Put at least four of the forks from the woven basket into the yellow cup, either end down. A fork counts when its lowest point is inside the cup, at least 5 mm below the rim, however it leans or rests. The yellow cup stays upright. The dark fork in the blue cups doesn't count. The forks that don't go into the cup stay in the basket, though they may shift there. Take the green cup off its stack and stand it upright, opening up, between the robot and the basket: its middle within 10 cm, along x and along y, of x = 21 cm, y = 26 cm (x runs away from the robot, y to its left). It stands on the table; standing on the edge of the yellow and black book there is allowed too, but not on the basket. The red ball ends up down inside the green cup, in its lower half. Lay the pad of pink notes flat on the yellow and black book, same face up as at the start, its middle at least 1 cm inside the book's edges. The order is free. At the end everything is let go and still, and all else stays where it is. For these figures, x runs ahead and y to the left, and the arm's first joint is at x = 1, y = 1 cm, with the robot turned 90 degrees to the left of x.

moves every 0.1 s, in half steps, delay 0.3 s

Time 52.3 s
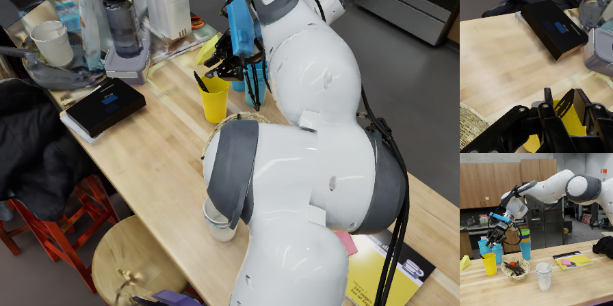C552 R481658436424564511486468594029e516593312

R537534490515448476500
R540534492515448476500
R543536491515448476500
R545538492515448476500
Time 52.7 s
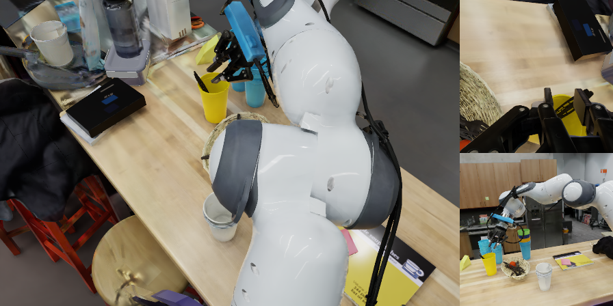C552 R484661433429570498460462584029e517598316

R546538491513448475500
R548538492513450475500
R549538490514450474500
R549538490514450474500
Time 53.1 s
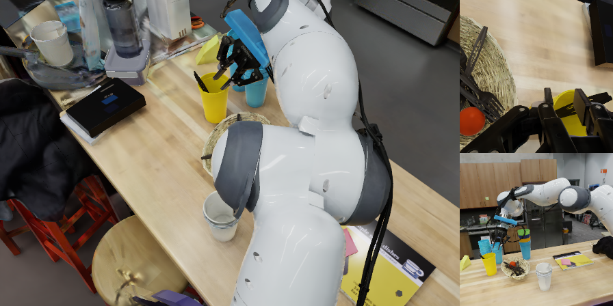C552 R489665431438577488438460567029e517603320

R550536488514450474500
R547532489514450474500
R545530488514450474500
R537522490509464480500
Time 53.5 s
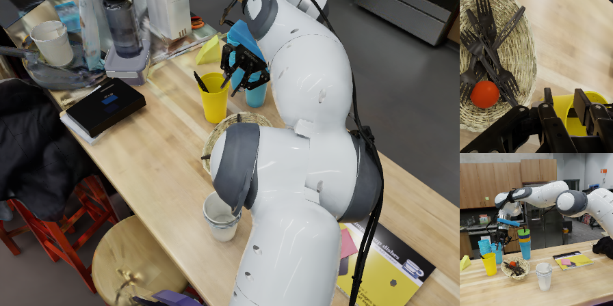C552 R494669429449584482420461545029e517606322

R535520489510464478500
R538518489510464478500
R536518488509468480500
R533516486510468478500
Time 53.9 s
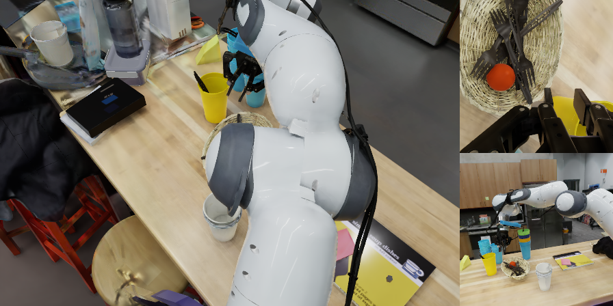C552 R498673427460589479409465523029e515607323

R533514486511466476500
R531510485511468476500
R530508482511468476500
R530508482511468476500
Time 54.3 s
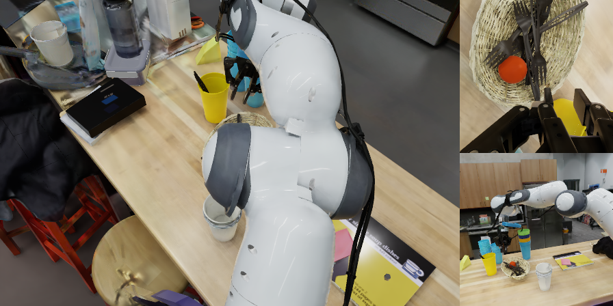C552 R500675427468592478405469506029e514606323

R527506483509476480500
R525504484505486482500
R521502486503492486500
R522500489500496487500
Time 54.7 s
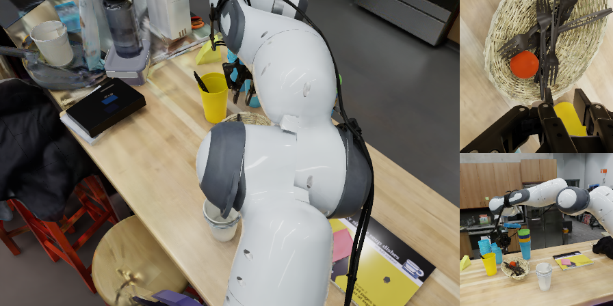C552 R502676426476595479404474491029e513603321

R521500491499498488500
R523500492499498488500
R517500493500498491500
R512500495501500494500
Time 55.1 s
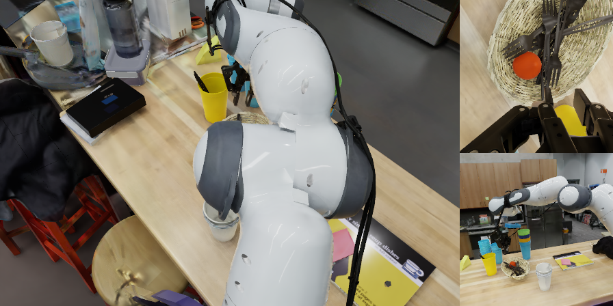C552 R503677425480596480404477486029e512601320

R508500498
R505500498
hold
hold
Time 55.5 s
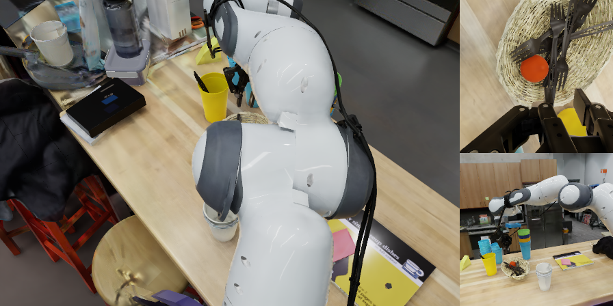C552 R505677425484597480403481484029e512600319

hold
R496500503
R496500503
hold
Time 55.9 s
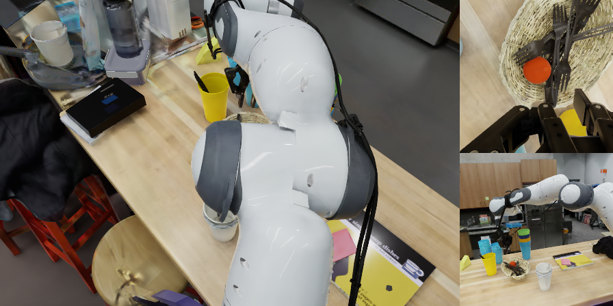C552 R505677424485597480403482485029e512599318

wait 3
R493522510499504497495
R486542518501506494495
R481562524500508491500
R478576524499510488500
R483572518498508490500
R489564512499508493500
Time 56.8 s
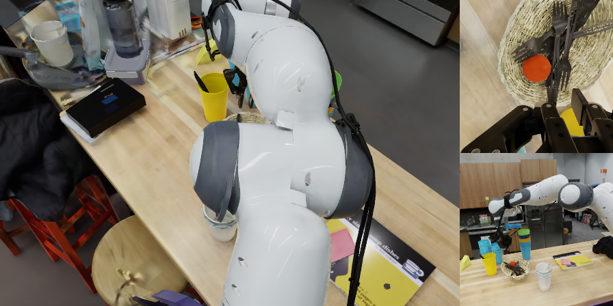C552 R504679425486597481403483485024e511600319

R494552506500506496500
R499546502499506497500
R499544497
R498544495
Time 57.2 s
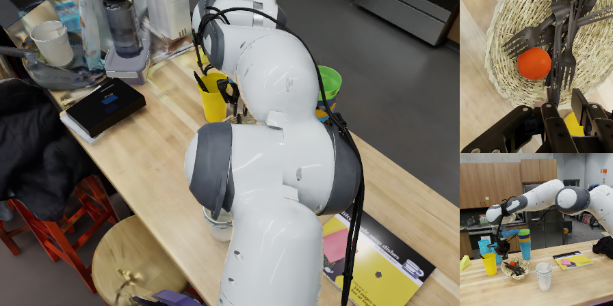C552 R501688427489598481402487488024e509603321

R497534496
R498522499
R500512500
R501508503
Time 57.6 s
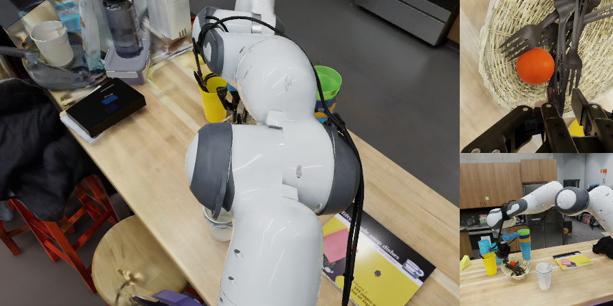C552 R501694427490598481401487489024e509603322

R501508503499502497476
R501506503499502497476
R499506502500502500479
R496506503500502500489
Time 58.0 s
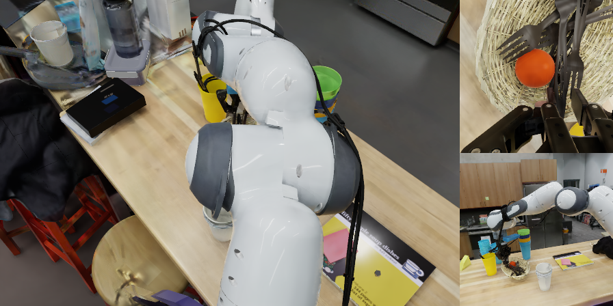C552 R501695427490598481401487489024e509603322

R496476503500500500490
R496448503502500501491
R494416499511498501490
R492390494518494501491
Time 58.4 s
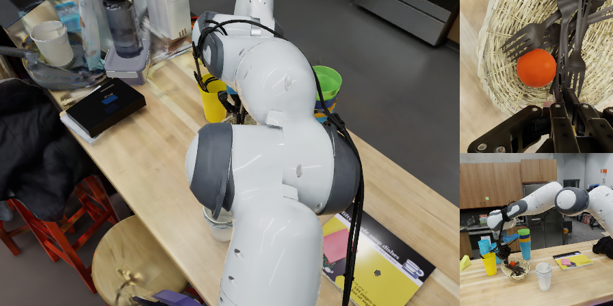C552 R501696427491598481401489490010e509604322

R488374484529492502491
R485370474538488502490
R481374463543484500491
R481380456545482501491
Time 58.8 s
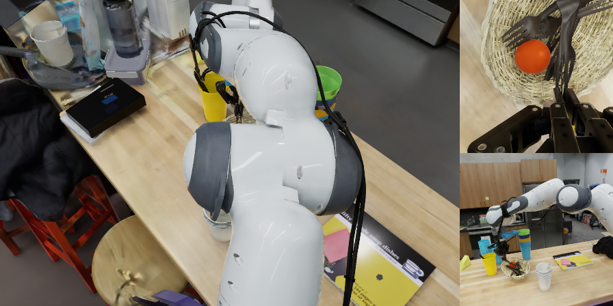C552 R500687430491599488401490489010e509600319

R477388454546482502491
R478392456546482502491
R476398464546482502491
R474402472546482502491
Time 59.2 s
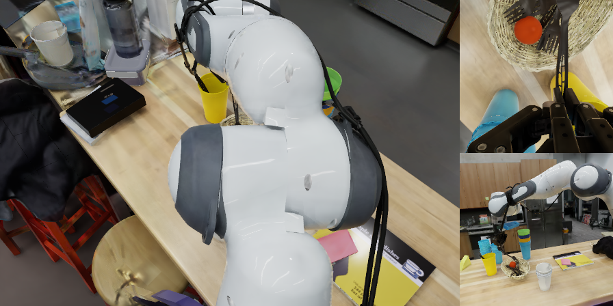C552 R497668431492599511402494482010e507586306

R471408487546482502491
R469412499547482500491
R466420513547482500491
R463426523547484500490
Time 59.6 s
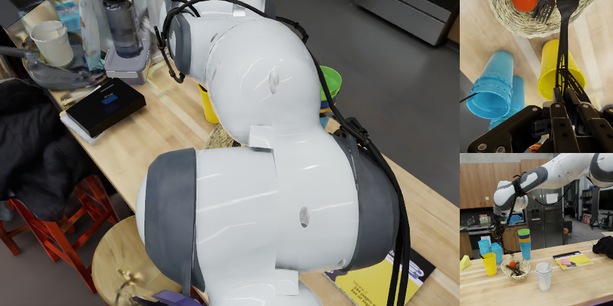C552 R493652431490593534404499474010e504576291

R461440534548484499491
R462452541546484499491
R473470529532488499491
R478480529528488499491
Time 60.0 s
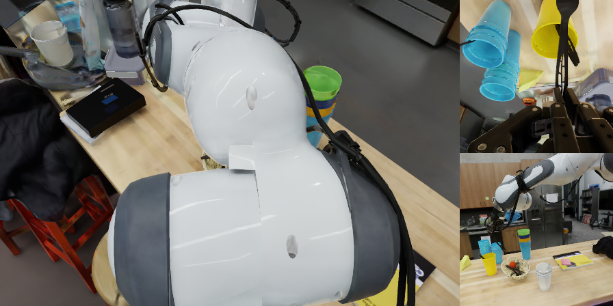C552 R486640436486582556406507468010e501573284

R479486534528490499491
R477488538528490499490
R481494535523490499491
R489496526514492499491
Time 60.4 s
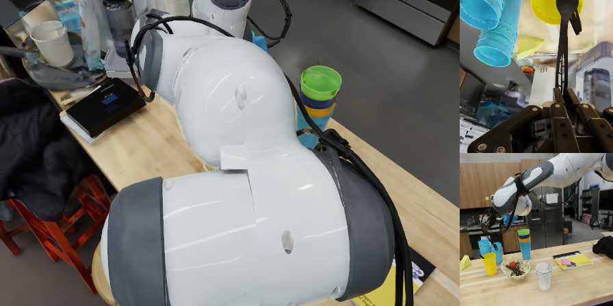C552 R482636440484571568407513465010e500573283

R495494522512494499491
R498492521512494499491
R495490522513494500491
R494490524513494500491
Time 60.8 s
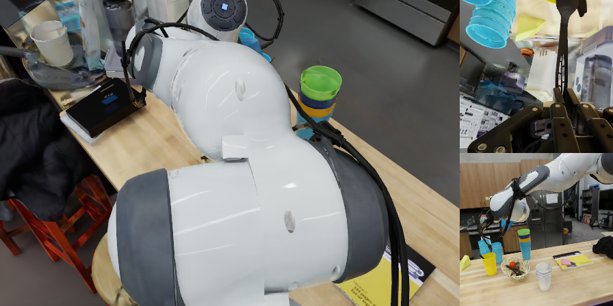C552 R478635445481562576409518463010e500574287

R493490526513494500491
R495490527512496499491
R498490524509496500491
R503490520506496501491
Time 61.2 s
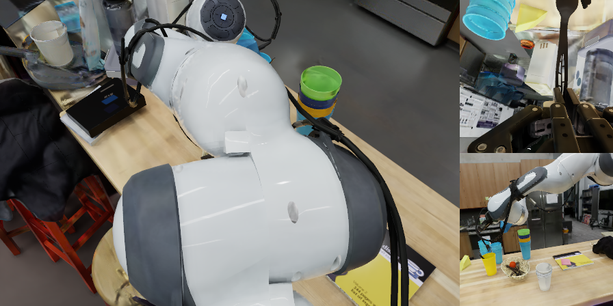C552 R476635446480558579409520463010e501575289

R505490516
R506488514
R506488514
R504488514
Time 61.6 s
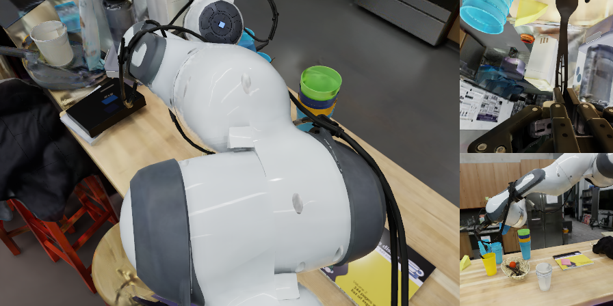C552 R475635448479555581410521463010e501576290

R503490511
R502494508
R500500504
R499502502
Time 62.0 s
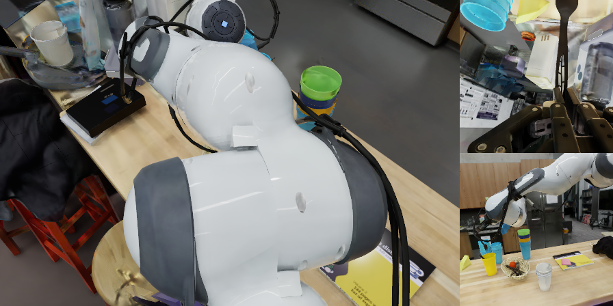C552 R475634449479554581410521462010e502576291

hold
hold
hold
hold
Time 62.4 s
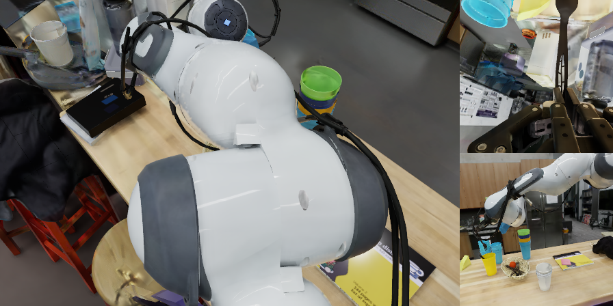C552 R476634450478553582410522462010e503577292

hold
hold
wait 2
R504526497
R505552496
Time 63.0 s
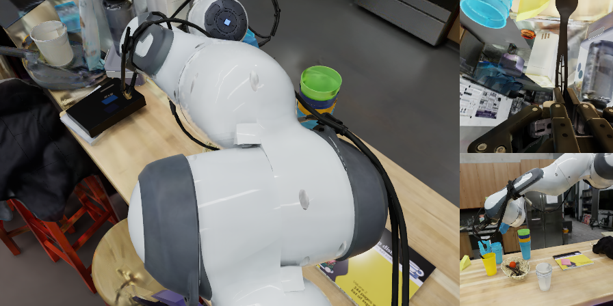C552 R475634450478554581410521462010e503577292

R508582498
R512600502
R516606504
R515606506
R512600507
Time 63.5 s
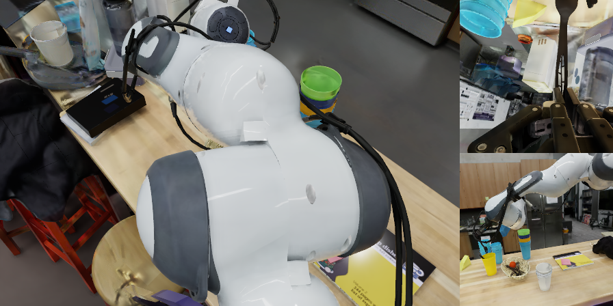C552 R476640449477555580410521460010e505578294

R511596506
R506582506
R503572504
R499546502
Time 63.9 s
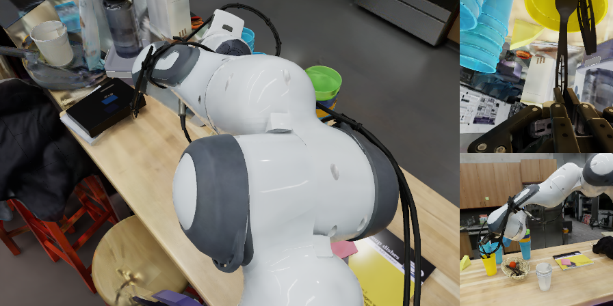C552 R478656450478556580410520461010e511583301

R497522501
R496504500505500498520
R496496498505500498520
R498494499505500498519
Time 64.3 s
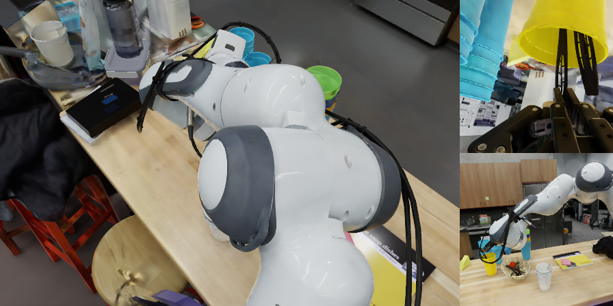C552 R479667451478556580410519461010e515588307

R500496500504500497510
R505478478
R510458460
R518446441494504499500
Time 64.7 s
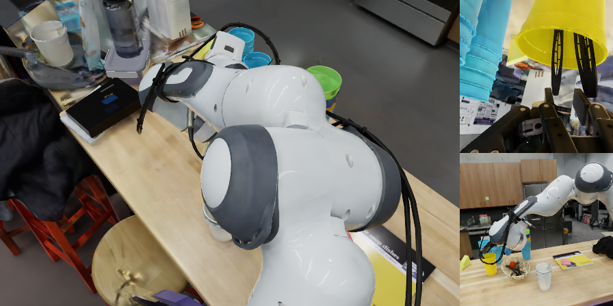C552 R478667451478555580410520461028e515589307

R526442430483508498500
R523468431470512497500
R519478440470514497500
R519484447467518498500
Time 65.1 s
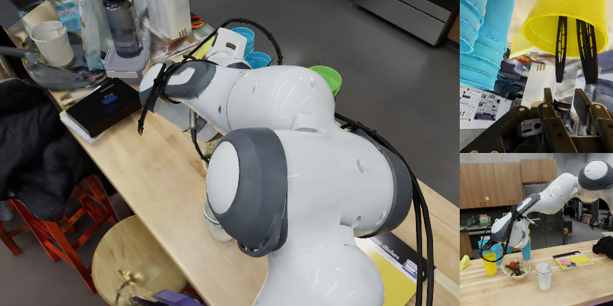C552 R480662448478554581410521461029e516586304

R515482456472516501500
R517490455465518502500
R525500454459520501500
R529510454453522500500
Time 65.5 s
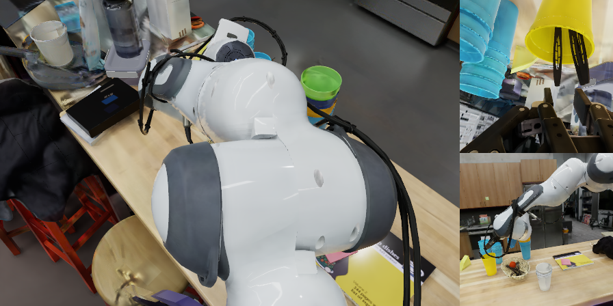C552 R482660443482565574409518462029e506579295

R527510458450524500500
R524512463448524499500
R522514467448524499500
R521518470449524498500
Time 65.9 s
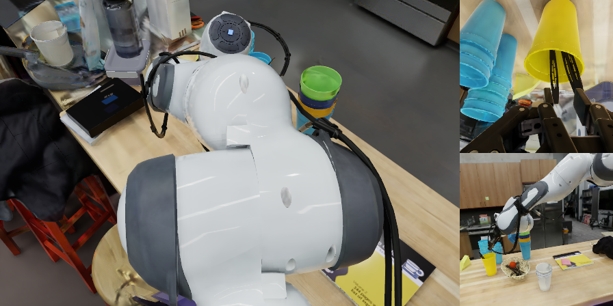C552 R485663436488579560407512466029e501576291

R519524476449524498500
R517530482449522498500
R516534486449522498500
R516538491449522498500
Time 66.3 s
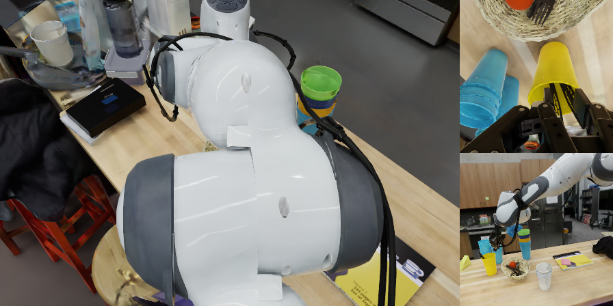C552 R489666429494592538404505473029e500577292

R516538491450524496500
R514538491450524496500
R512536490451522494500
R507524499463516496500
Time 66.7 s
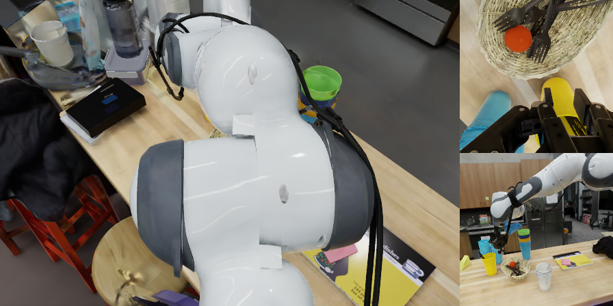C552 R493671424498599512402500482029e501581299

R505520503468514496500
R503514499471514496500
R502510496473514495500
R501508498476512494500
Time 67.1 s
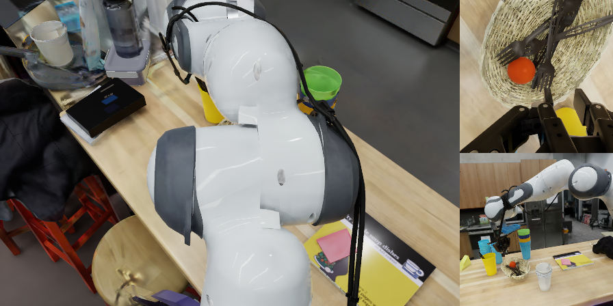C552 R496677420499599490400498491029e502588309

R498508499478510495500
R499508497480510496500
R499508497480510496500
R499506497480508494500
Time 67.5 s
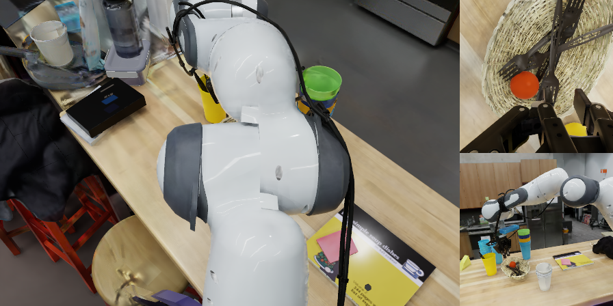C552 R498680419498597477400497496029e503595316

R496502500487506495500
R491498504491504495500
R489494503496504495500
R490490502497504496500
